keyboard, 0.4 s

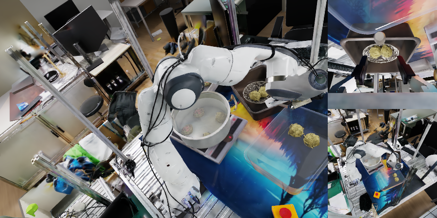R 267 811 699, -13 81 57, -98 -2 -20, 51. Camera 1006, -27 66 70, 93 38 0

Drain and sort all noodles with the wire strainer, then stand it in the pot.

> f33 s1 x1
